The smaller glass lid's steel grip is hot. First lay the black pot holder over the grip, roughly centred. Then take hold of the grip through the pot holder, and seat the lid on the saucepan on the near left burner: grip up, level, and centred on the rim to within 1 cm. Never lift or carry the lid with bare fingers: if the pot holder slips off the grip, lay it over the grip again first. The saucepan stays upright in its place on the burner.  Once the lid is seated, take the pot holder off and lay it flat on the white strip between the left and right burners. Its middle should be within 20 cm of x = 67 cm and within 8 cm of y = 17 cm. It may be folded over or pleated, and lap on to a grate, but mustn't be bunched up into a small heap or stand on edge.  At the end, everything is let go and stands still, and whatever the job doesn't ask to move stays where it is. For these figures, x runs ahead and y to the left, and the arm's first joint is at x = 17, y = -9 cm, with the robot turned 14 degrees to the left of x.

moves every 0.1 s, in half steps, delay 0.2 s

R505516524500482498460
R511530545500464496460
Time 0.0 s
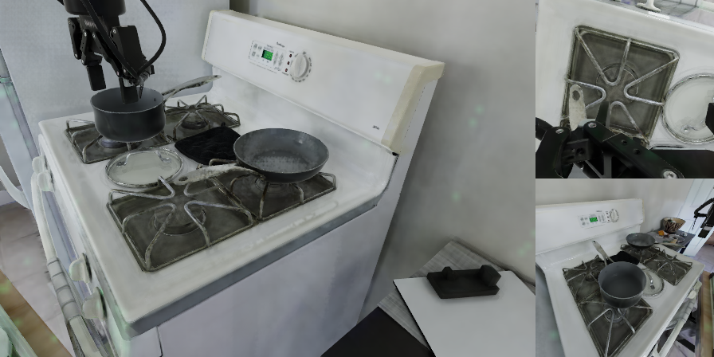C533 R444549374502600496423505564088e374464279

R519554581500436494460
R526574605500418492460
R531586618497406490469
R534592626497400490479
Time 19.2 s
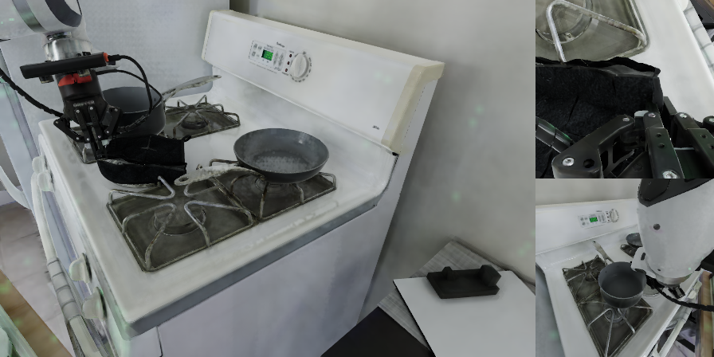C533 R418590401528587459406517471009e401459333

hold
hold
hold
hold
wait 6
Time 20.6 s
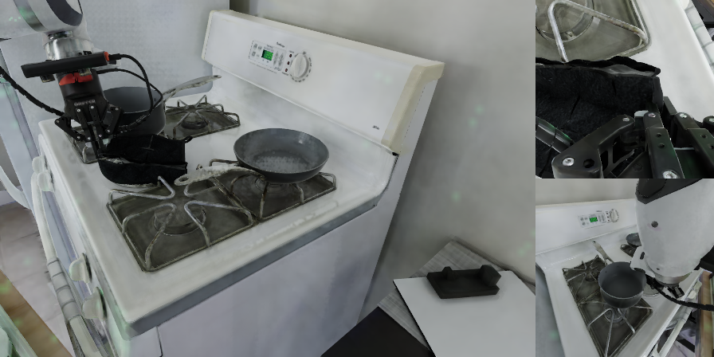C533 R419590402528587459406517471009e401459333

R500502496
hold
hold
hold
hold
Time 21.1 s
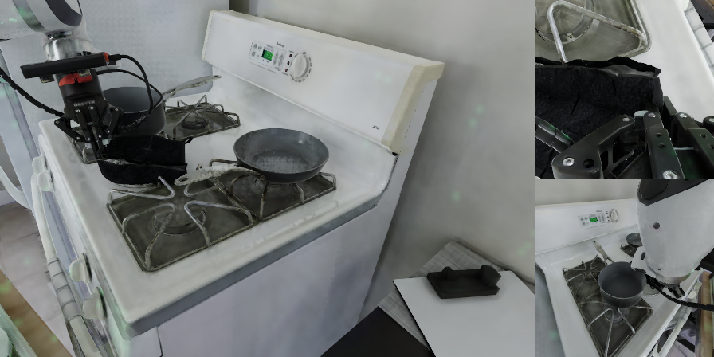C533 R419590401528587459406517471009e401458332

hold
R500506502516496505491
R500510502533494508491
R498512502545492513491
R498510500549490515491
R496504502547490517491
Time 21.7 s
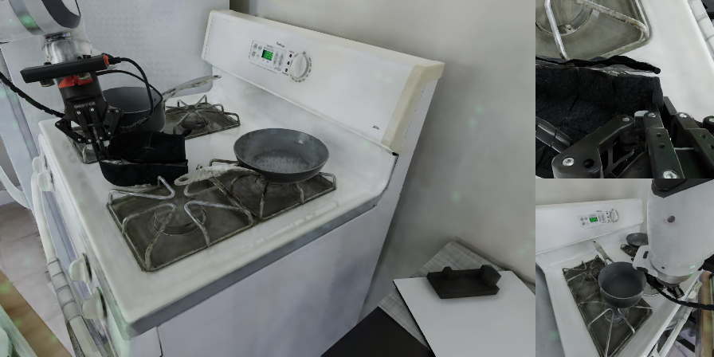C533 R419592402527591469406518471009e399457328

R494502508545490517491
R494500506531494512491
R495498510529494512491
R493496518529494512491
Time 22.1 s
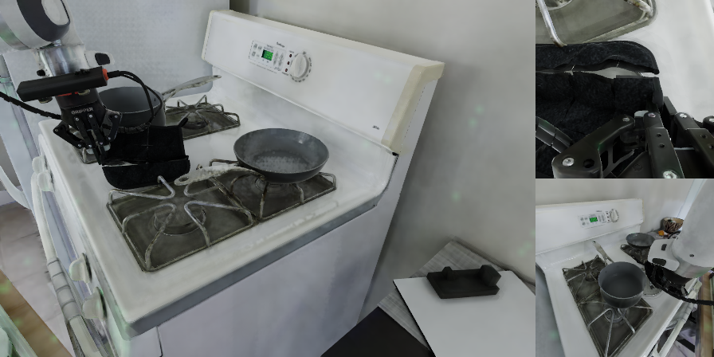C533 R418593403522597490406519471009e396455317

R493496518527494512491
R495494518529494512491
R493494520533492514491
R493492520535492514491
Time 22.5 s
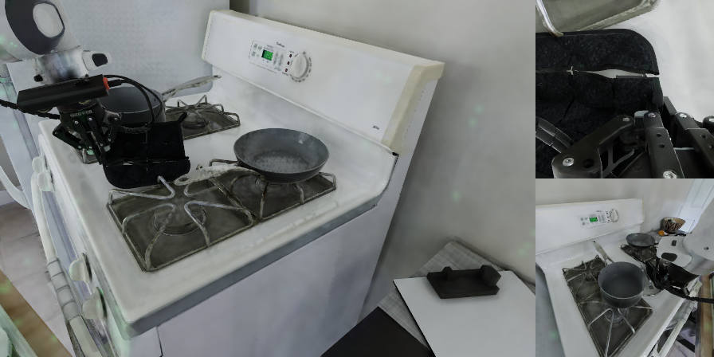C533 R418594405519598503406519471009e394455313

R491490517537492514491
R491490513527494510491
R493488510516496505491
R493488510510496503491
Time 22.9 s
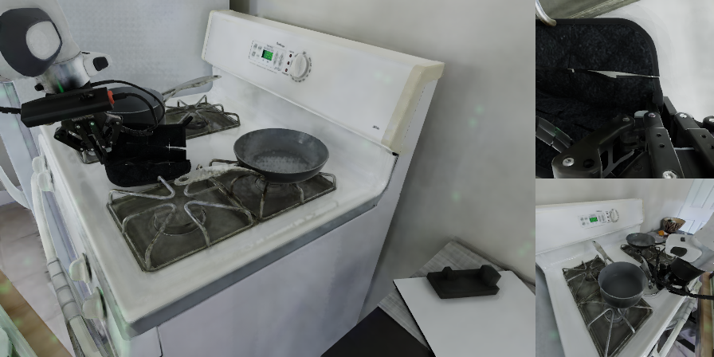C533 R417594406512597519406518471009e394455310

R495488510506498504491
R495490510504498504491
R497492510
R497494510
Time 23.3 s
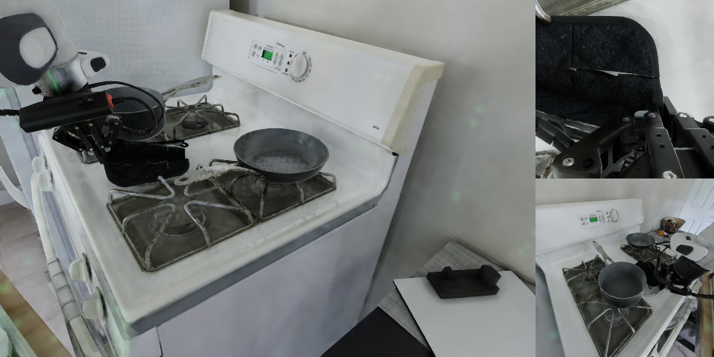C533 R417593406512597521406518471009e394455308

R496494508
R496496508
R498496508
R498496506
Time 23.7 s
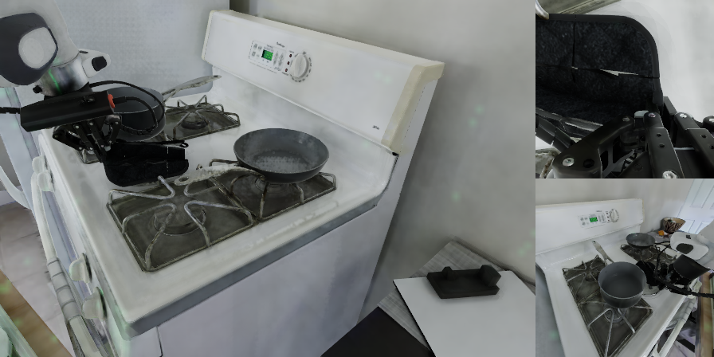C533 R417593407511597522406517471009e395455308

R498498506
R500498504
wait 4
R504498496
R505498488
R507494480508498502491
R508494473514498503491
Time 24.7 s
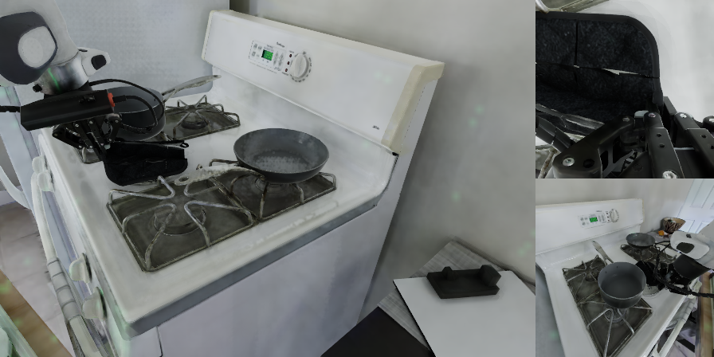C533 R417592407511597523406517471009e395455307

R506496472512498503491
R504494468520496507491
R502490472525494511491
R500496468523496509491
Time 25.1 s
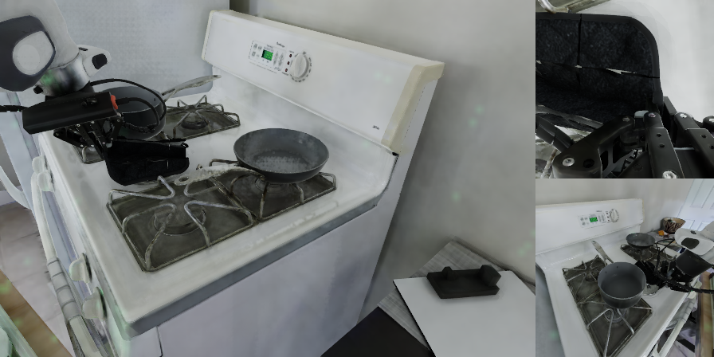C533 R418590407508595531406518470009e397455304

R498494470529496508491e526502472
R496490474535494508491e605512478
R496496474528494504491e603510484
R496502472520494503491e595510486
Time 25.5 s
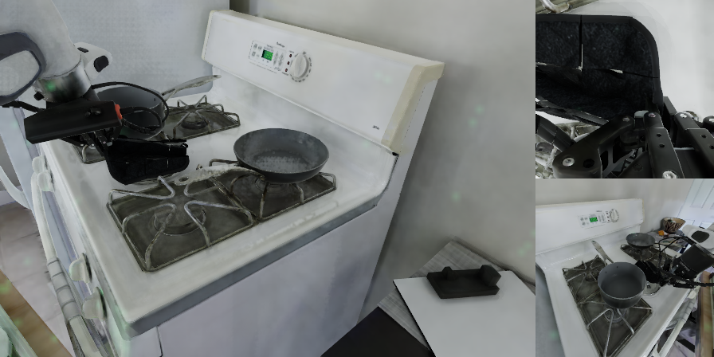C533 R418588407502590543406516471009e402455300

R496508468510496501491e574510490
R494510474
R499504484
R503500490
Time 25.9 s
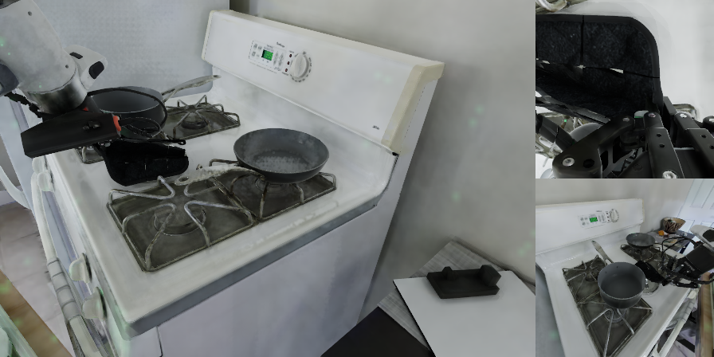C533 R418588405501586550406518471009e410456300

R505500490
R505500490
R505500490
R504500492
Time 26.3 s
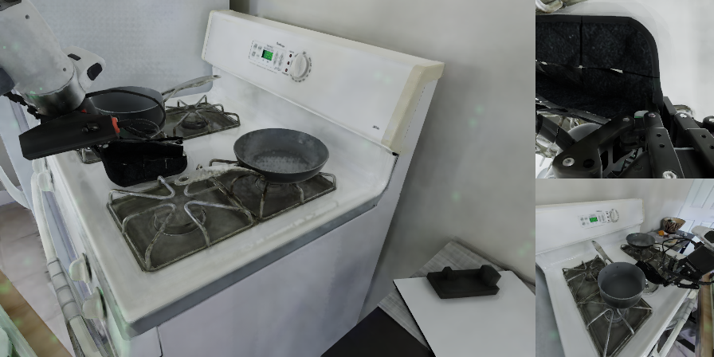C533 R418588404500586550406518471009e412456299

R502500496
hold
hold
hold
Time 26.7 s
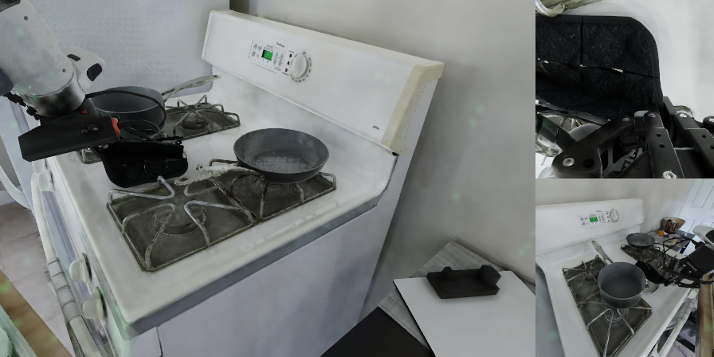C533 R418588403500586551406518471009e413456298

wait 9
R502498504
R502498504
R502498504486500493491
R502498506471498488491
R502502504457498483491e264502512
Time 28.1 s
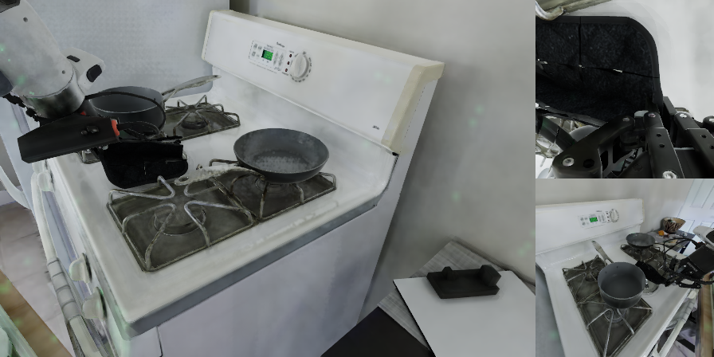C533 R418588403501586551406518470009e410456297

R502512502443500477491e257512531
R506524494428502474491e273518554
R507534484418504471491e302524572
R513534479412506467491e339524588
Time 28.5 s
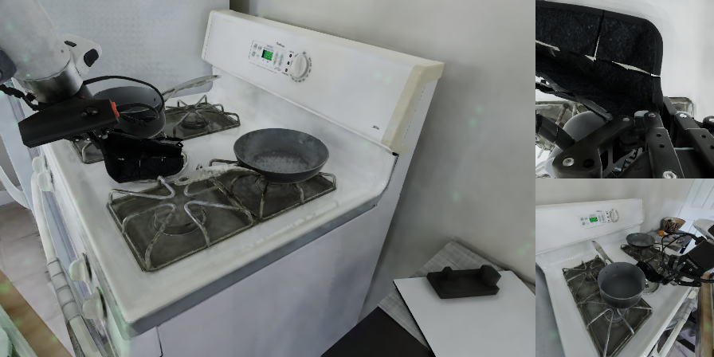C533 R417584407503589546409521465009e394456297

R517530475410508463491e380522597
R521522477414508463491e424516605
R521510485424510466491
R512502497438510476491
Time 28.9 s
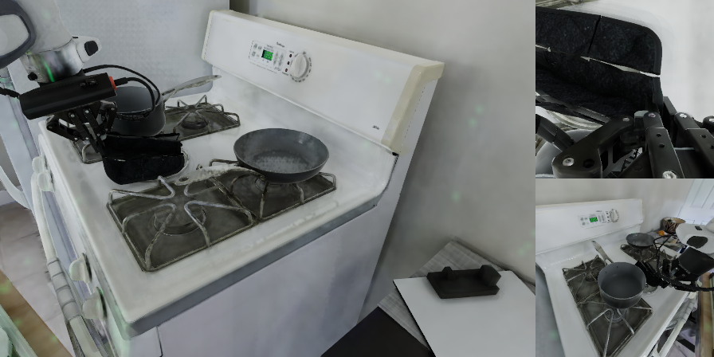C533 R417588405517598512413520455009e377458305

R504500506445508481491
R498502508463508490491
R495502510478508497491
R492502508490508501491
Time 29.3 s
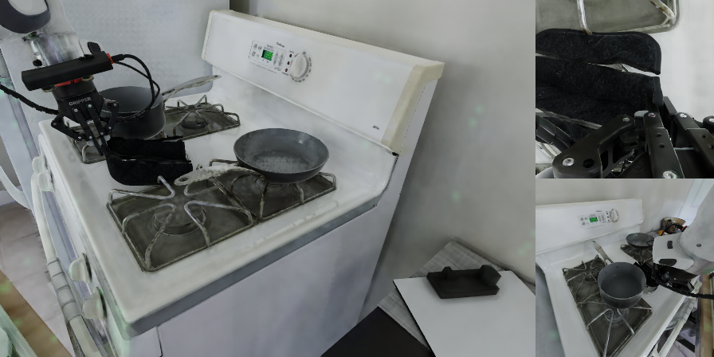C533 R419588404530594485416519450009e375459316

R494500502494508498491
R494500498494508498491
R494498498494506496491
R496498500496506498491
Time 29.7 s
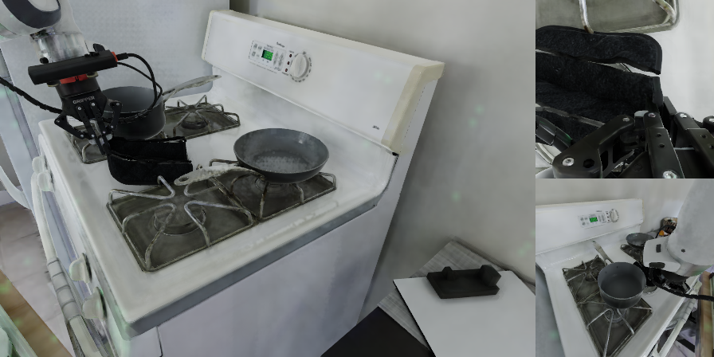C533 R419588405529594481415516450009e380458321

hold
hold
hold
hold
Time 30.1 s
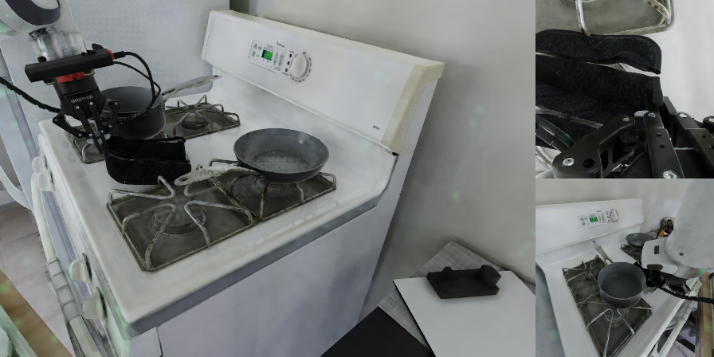C533 R419588405529593479414516452009e381458322

hold
hold
hold
R502508500502498500491
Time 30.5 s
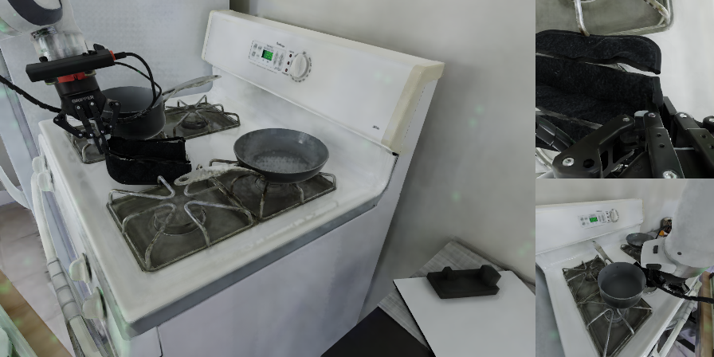C533 R419588405529593479414516452009e382458323

R502516502504498500491
R504524506506504500491
R505534510508508502491
R505536512510512503491
R501534514510512503491
R499530516508512504491
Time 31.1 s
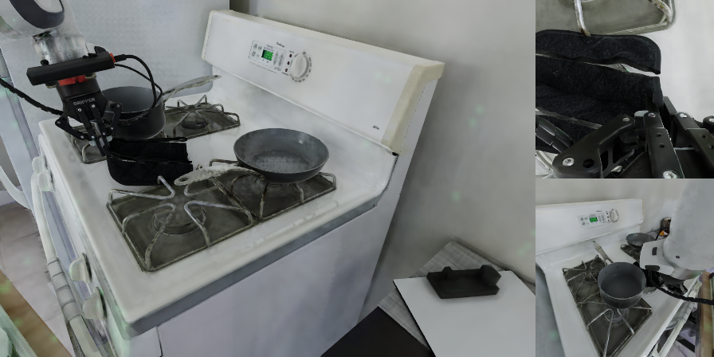C533 R419591406529593479412518455009e384458324

R497526518508512504491
R495520522508514506491
R495516522508512506491
R495512520508510506491
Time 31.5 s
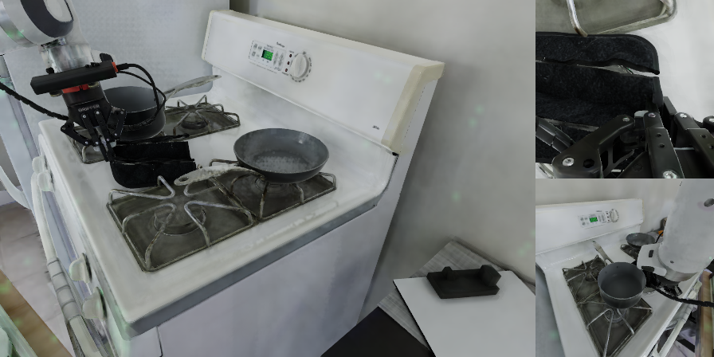C533 R420594407528594479410519462009e390458327

R493512518506508506491
R493510514506506504491
R493508510504502504491
R492506506
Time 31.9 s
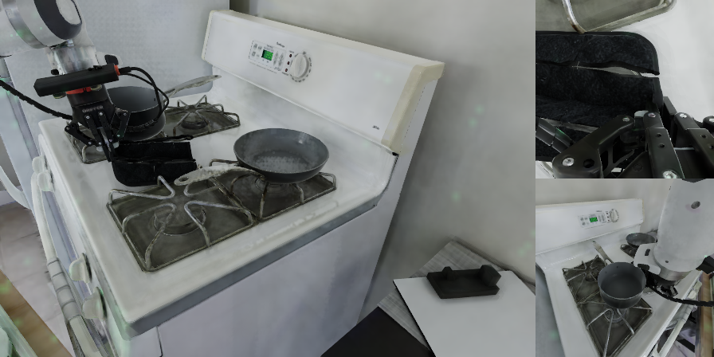C533 R420595409527594480408519467009e396457329

R494504504
R494502504
R494502504
R496502504
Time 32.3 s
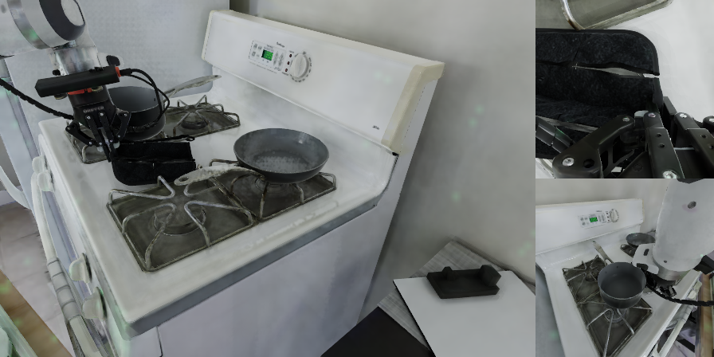C533 R420595409525595480407518467009e398457329

R496502504
R498502502
hold
hold
hold
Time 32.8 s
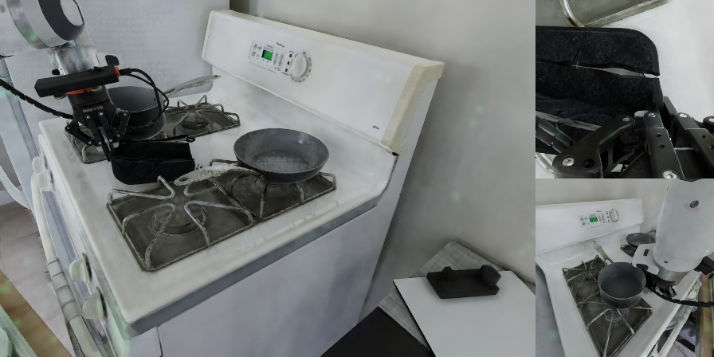C533 R420595410525595481407518467009e398457329

R500504498
R500504498
R500502498
hold
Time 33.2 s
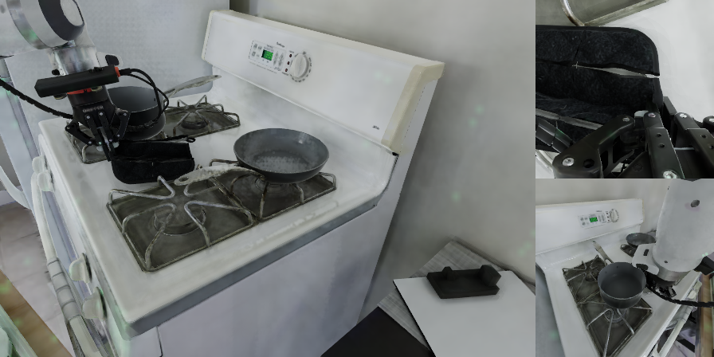C533 R420595410525595481407518467009e398457329

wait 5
R500500498500502500517
R500500498500502500517
R500500500500502500517
R500500500500502500508
